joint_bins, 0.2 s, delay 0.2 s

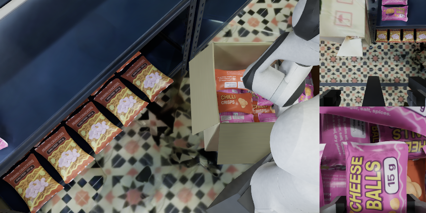R joints -65 93 1 -93 16 185 99, 158 -671 200, -3 2 -100, -70 72 3, 60. L joints 1 -38 0 -159 0 120 45, 329 272 868, 0 1 -100, 0 -100 -1, 78. Camera 139 -9 1316, 26 -28 -93, -73 -69 0

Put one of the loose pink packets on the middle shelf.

129 113 129 110 129 132 128 189 128 128 128 128 128 128 128 255
